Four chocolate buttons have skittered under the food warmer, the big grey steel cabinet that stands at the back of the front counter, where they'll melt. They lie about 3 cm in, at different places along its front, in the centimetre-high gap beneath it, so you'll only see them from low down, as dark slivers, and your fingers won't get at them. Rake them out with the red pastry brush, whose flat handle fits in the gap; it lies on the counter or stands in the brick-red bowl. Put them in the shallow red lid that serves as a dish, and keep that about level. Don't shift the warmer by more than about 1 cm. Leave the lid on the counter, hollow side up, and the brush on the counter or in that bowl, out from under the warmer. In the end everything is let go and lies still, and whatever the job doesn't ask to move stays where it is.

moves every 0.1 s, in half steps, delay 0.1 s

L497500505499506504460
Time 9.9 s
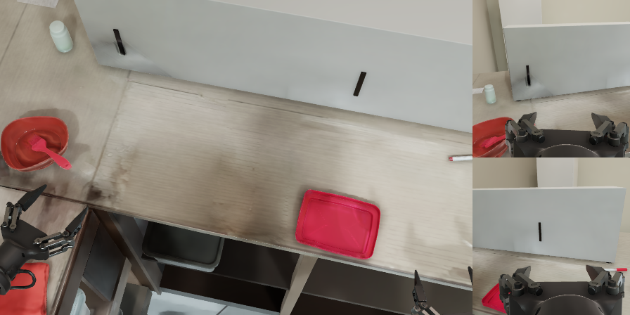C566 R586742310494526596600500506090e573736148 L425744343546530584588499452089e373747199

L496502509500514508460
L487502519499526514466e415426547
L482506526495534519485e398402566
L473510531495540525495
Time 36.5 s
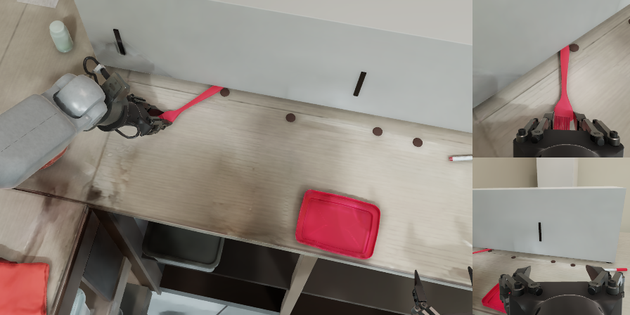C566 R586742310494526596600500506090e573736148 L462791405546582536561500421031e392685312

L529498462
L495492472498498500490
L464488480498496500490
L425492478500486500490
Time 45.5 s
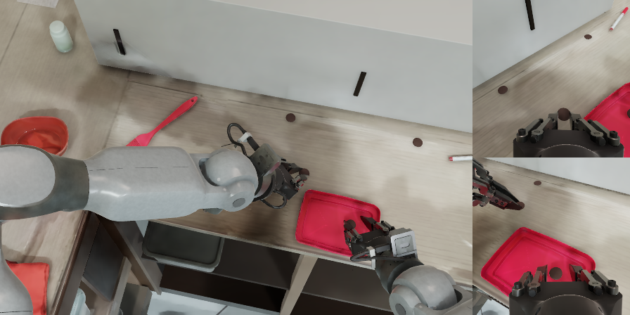C566 R560787346483574565597500526037e615671241 L536779367554575539559499419019e422678320

R574460588500512498500 L543516435500508500490
R582472601500512498500 L543518437500508500490
R588490601498514498500e483508548 L539530440
R588504599498514498500e480518555 L537536446
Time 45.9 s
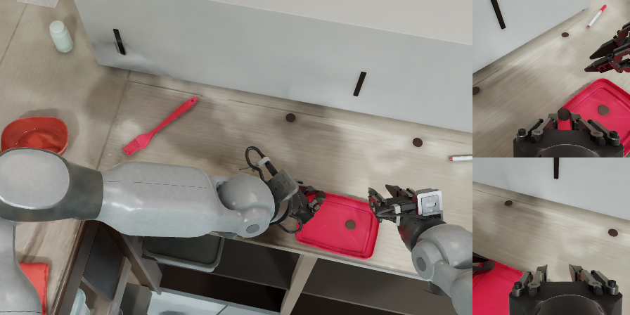C566 R575780363489575565598500518037e612669245 L544782355556574537556500417019e426682321

R586516598498514498500 L523542461e515550503
R583526596496514499500 L514542477e504554501
R571532586498510498500 L502528491498498500519
R561536576498508498500 L500510500500500500519
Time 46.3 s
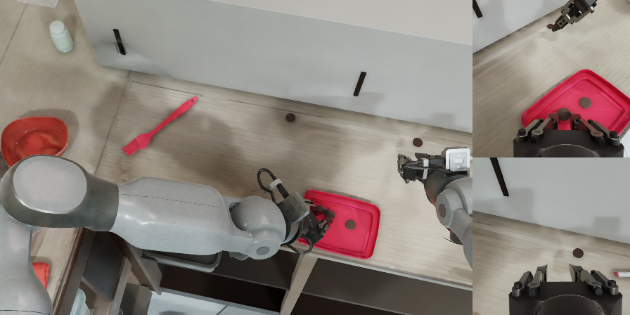C566 R592783382495576565600500508037e607673257 L549789349556575536555499416021e429689321

R540536547 L502498500500500500515
R522528530
R506518511 L499484506e490506500
R501508504 L498468511500496500500e486502499
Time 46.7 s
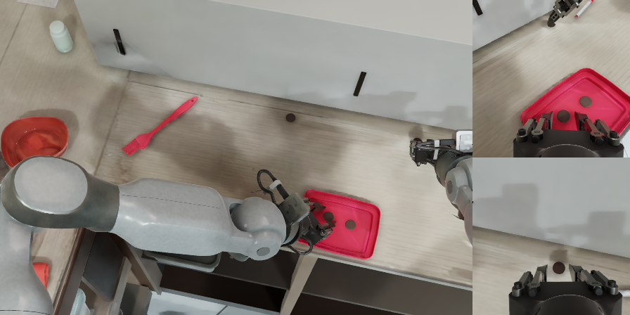C566 R600788391497577564600499505037e603678265 L549789349556575536555499417037e429690321

R496502501 L488456545500490500500
R496502501 L480456567498490500500
R496502501 L469464608500486500500
R496502501 L462478623500482502500
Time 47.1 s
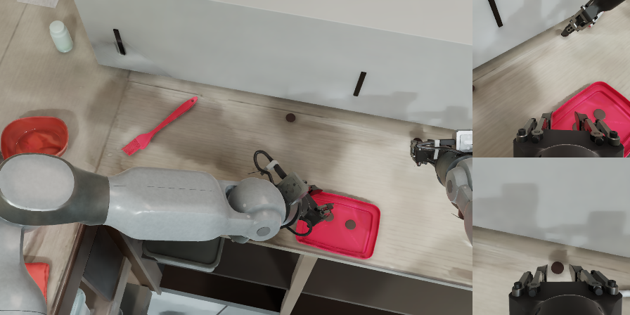C566 R600789391498577564600499505037e602678266 L546781358553575538560499420037e426688321

L459494630500482502500
L462500631500482502500
L459516630500482502500
L459526626498484502500
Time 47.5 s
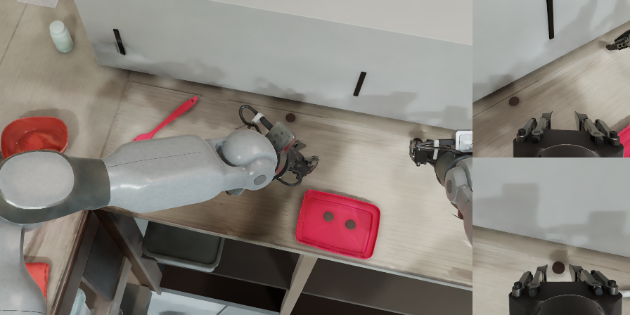C566 R600789391497577564600499505037e602679266 L539780383548576544569499427037e427688321

L460534611498486502500
L466534598500488502500
L475534564500494502500
L481528540
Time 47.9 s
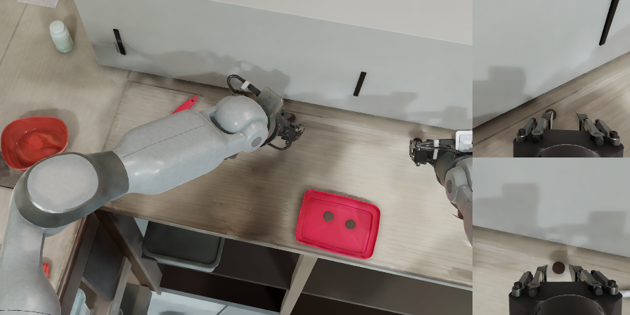C566 R600789391497577564600499505037e602679266 L533785403544577547574498433037e433693321

L491516518e516502499
L497508507e512496500
hold
hold
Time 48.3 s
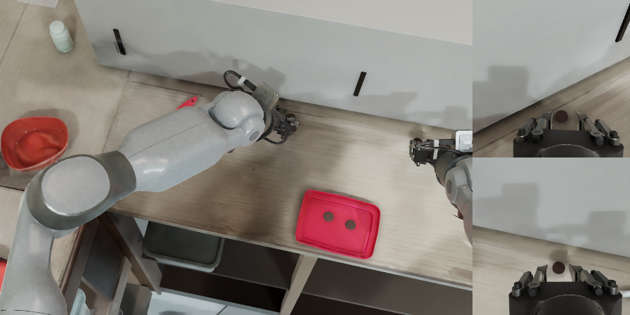C566 R600789391497577564600499505037e602679266 L531788407543577547575499433037e436695321

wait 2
R501508504 L496510499
R501518506 L494518499
R500520502 L492522500
R500518500 L494520499
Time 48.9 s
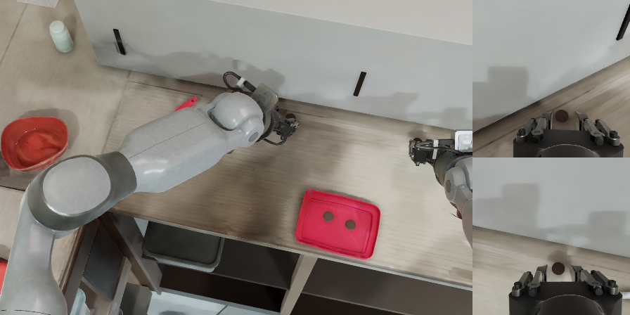C566 R600791392497577564600500505037e602680267 L531790407544577547574499433037e436695321

R500510500500500500493 L496512501500500502493
R499512496500498500494 L498510498500500502493
R499512492498498500476 L497508496500500500476
R500512492498500500479 L499508496500500500479
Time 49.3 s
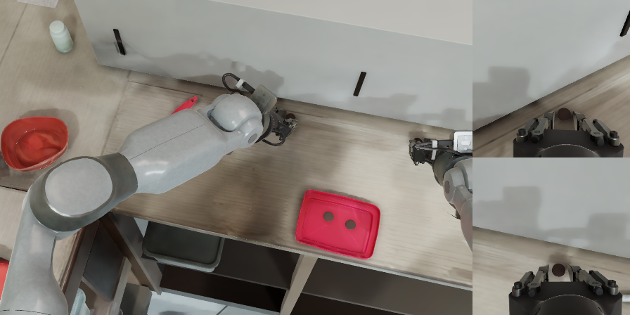C566 R600791393497576565600500505029e601681268 L531791407543576548575499433029e437696321

R500510492498500498485 L497508496498500502486e506496499
R500510492498500498492 L497508496498500502492
R500510492498500500492 L497508496500500502492
R500510492498500500492 L497508496500500500492
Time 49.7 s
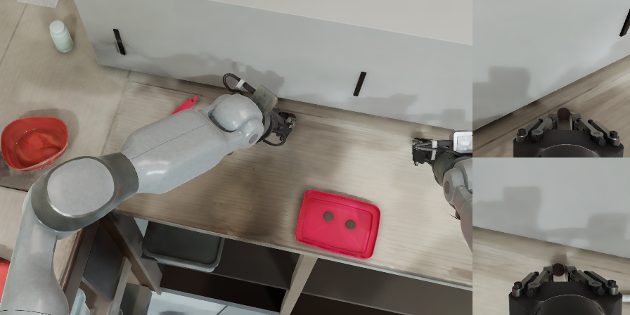C566 R600791393497576565600500505020e601681267 L531791407543576548575500434020e437695321

R500492492 L497488496
R500472492 L497470496
R504474497 L500472500
R508476509 L505478507
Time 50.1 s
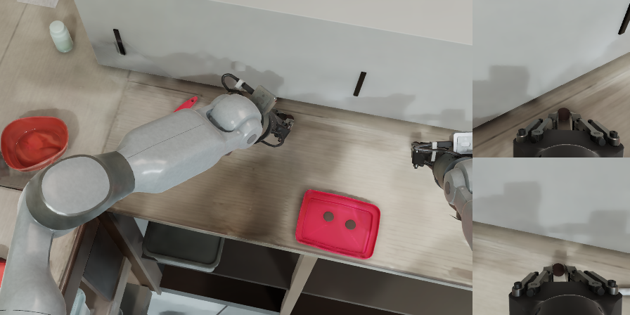C566 R599791390496577563600500506020e602680267 L530790406543577547575500433020e436694321

R506484509 L503492504
R506484509 L503492504
R506484511 L503492504
R506484511 L503492504
R506488509 L503492504
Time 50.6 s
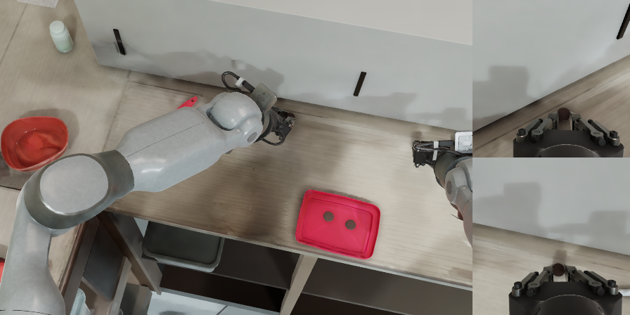C566 R599790391496577564600500506020e602679266 L530788406543577547575499433020e436693321

R503490506 L501494504
R501494504 L500498502
hold
hold
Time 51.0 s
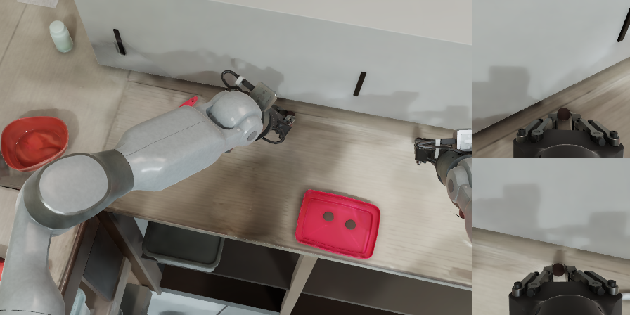C566 R600788391497576565600500505020e602679266 L530788407543577548575500434020e435693321

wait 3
R490494488 L505492481500502500490
R479490475500496500490 L509486464500504500490
R471486467 L521478427500510498490
R475484462500496500490 L528472401500514498490
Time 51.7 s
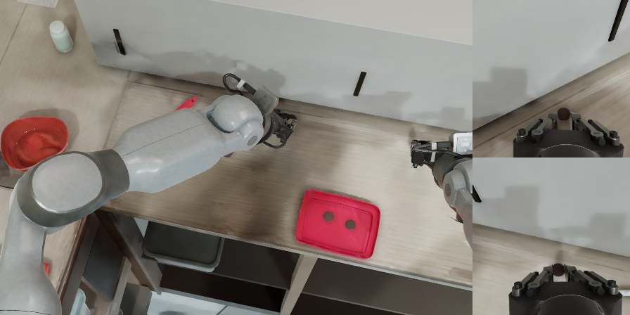C566 R597787389496576565600499507020e604677264 L531786402544576548574500432020e433690321

R470484459500494500490 L535474375500518498490
R472484460502494502490 L539474364500518498490
R472488459502494502490 L538484356500518498490
R471490457 L538486356500518498490
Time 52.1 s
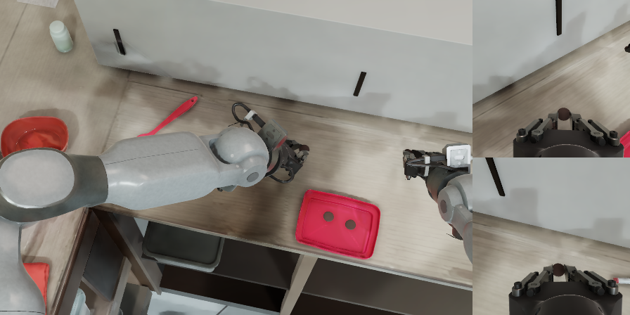C566 R591784381493576565599499511020e607673258 L537781379549575543566500425020e426685321

R470490459500496500490 L536500357500518498490
R468488459500494502490 L537506361500520498490
R470490459500494502490 L530530378500514500490
R472492459502496500490 L525546397500508500490e513550504
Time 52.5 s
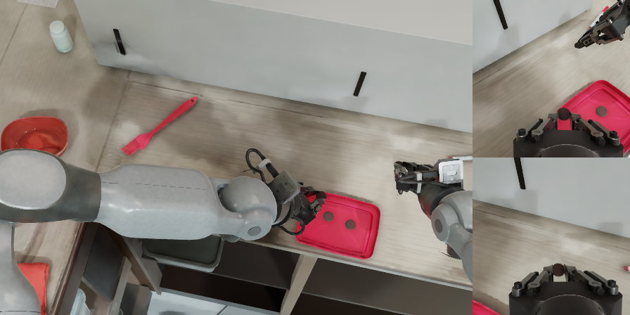C566 R585782374491575565599500514020e610671251 L544781353555574538557500418020e424684321

R470494459502496500490 L514552432e507556503
R466494458500494502490 L506544466
R468494459 L503520493500500498518
R470496459500496502490e518508464 L500508498500500500518
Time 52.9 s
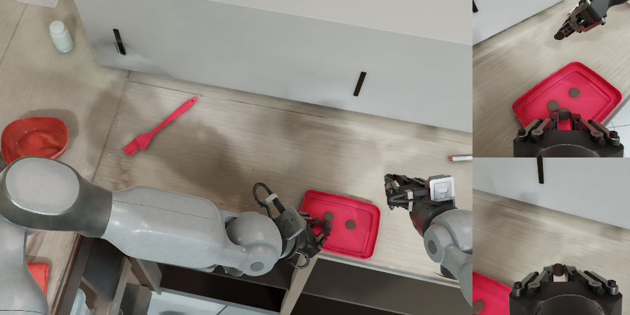C566 R578780366489575566598499518020e613671245 L547789342556575536555499417021e426691321

R468498457500494500490e518510464 L500500502500500500514
R469498457500494502490
R466498458502494502490 L494480501
R470500459 L490460500
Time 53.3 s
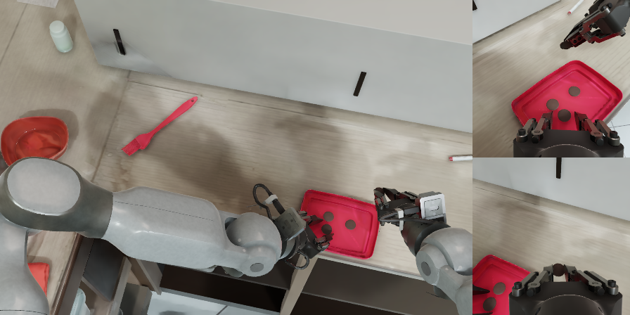C566 R572780358486574566598499522019e615672239 L547789342556575536555499417036e425691321

R467504455500496502490 L460432505
R466504458500494502490 L432420505e412458486
R469508457500494500490 L398426509e383458475
R468510459500494500490 L385436503
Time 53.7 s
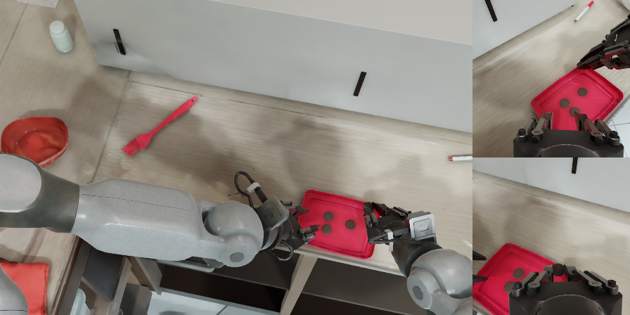C566 R566780350484573566597499525019e617673235 L536777343556575536555499417036e413684319

R468514459 L381456504
R470518459 L391466502
R470528461 L420482499
R473538462 L449488499
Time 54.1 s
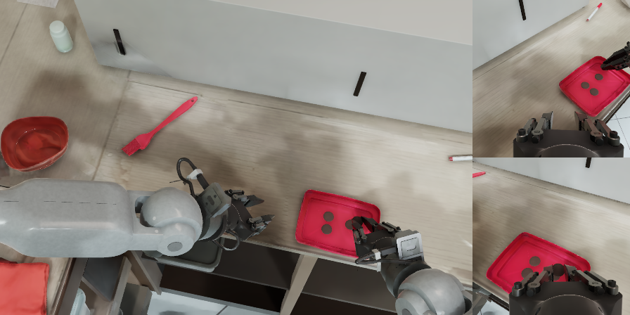C566 R560782343482573566596499527019e618674233 L514768345556574536555499417036e391678311

R483542473 L479496496e488478488
R488544480 L492498500e502478498
R494528491498498500519
R499516492498498500519
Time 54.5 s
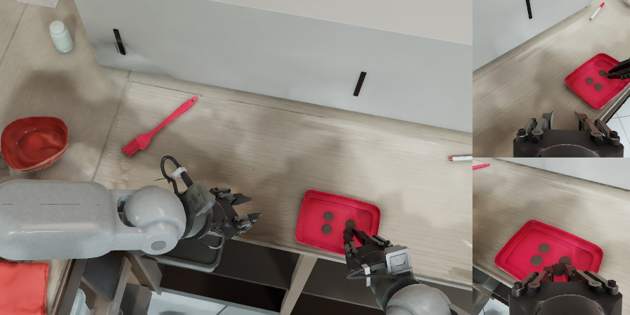C566 R557789339482573566596500527021e618676234 L509767345556574536555499417036e387675308

R500504498500498500515
R499504496
R500504498
R500504498
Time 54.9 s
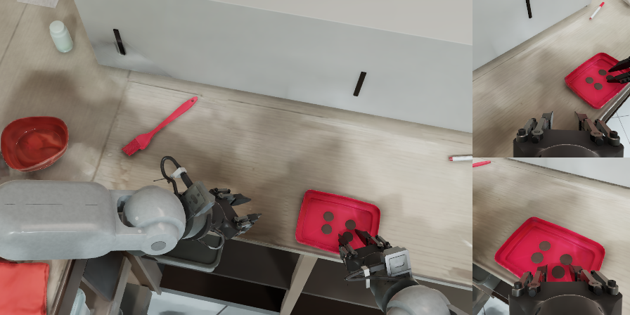C566 R557790339481573566596499528037e618676235 L509767345556575536555499417036e387675308

hold
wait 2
R502482498
R504462497
R523426492
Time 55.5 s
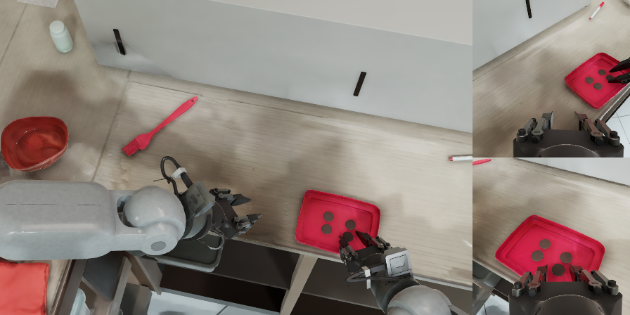C566 R557789338481574565596499528037e618677232 L509767345556575536555499417036e387675308

R540402484
R563402480504504501500
R573414476507504503500 Le508484500
R561442480507504503500e502590380 Le508482500
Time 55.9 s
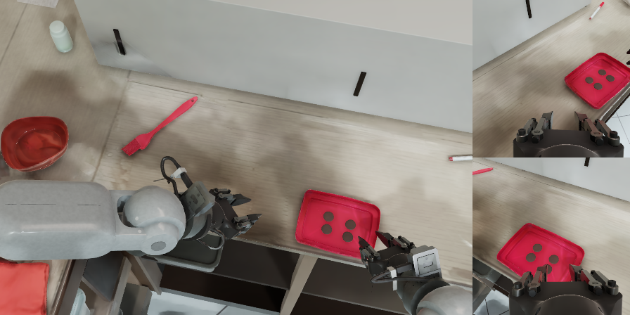C566 R566774333482575563596499530037e621680213 L509767345556574536555499417036e387674308

R543460490505504505500
R520478496
R509486504
R503494504
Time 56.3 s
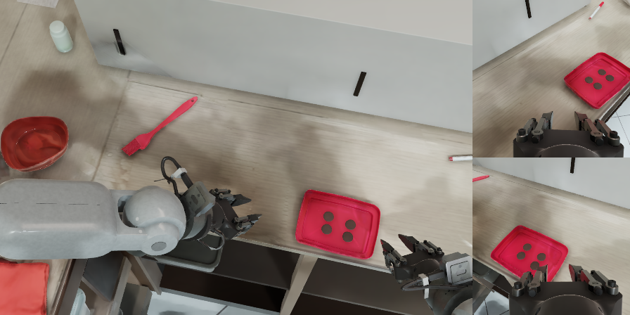C566 R573768330481574565596500528037e621691198 L509767345556575536555499416036e388673308

R500496502
R500496502
R500496502
R500496502
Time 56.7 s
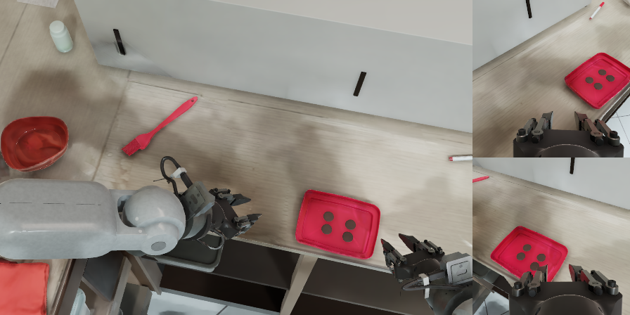C566 R573768330481573565596500528037e621691198 L509767345556575536555499417036e388672308

hold
hold
hold
hold
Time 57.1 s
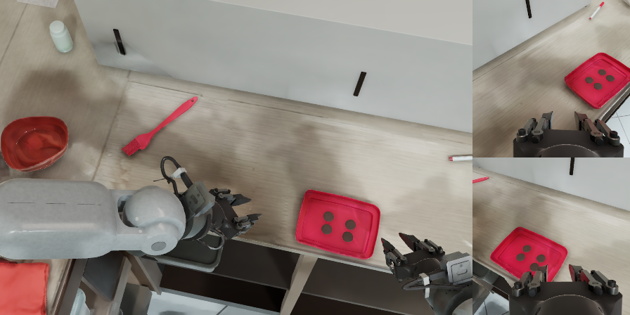C566 R573768330481573565596500528037e621691198 L509767345556575536555499417036e388672308

hold
hold
hold
hold
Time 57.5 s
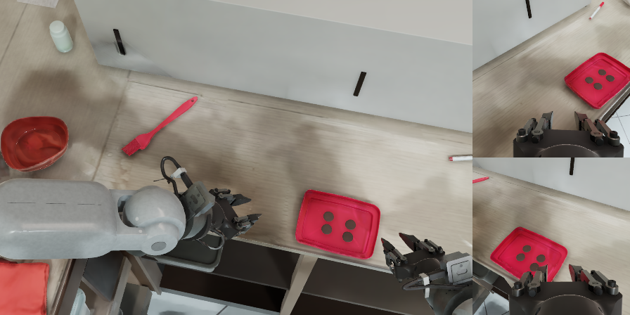C566 R573768330481573565596500528037e621691198 L509767345556575536555499417036e388672308

hold
hold
hold
hold
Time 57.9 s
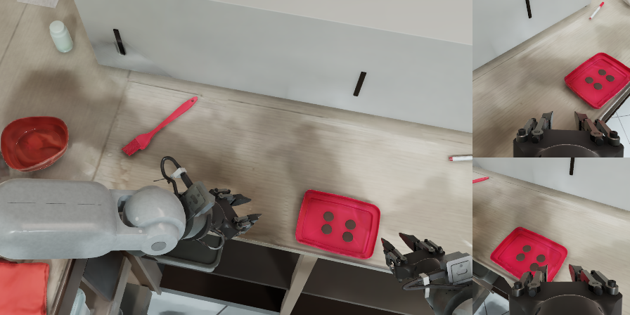C566 R573768330481573565596500528037e621691198 L509767345556575536555499417036e388672308

hold
hold
hold
hold
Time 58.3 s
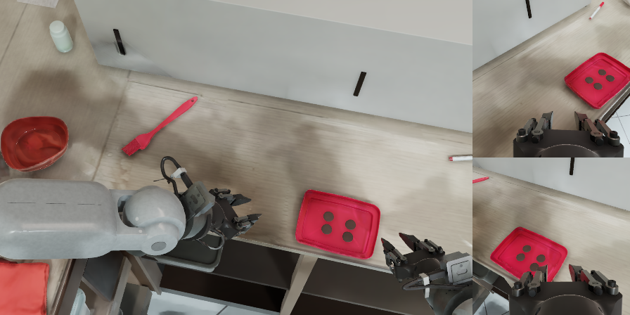C566 R573768330481573565596500528037e621691198 L509767345556575536555499417036e388672308

done
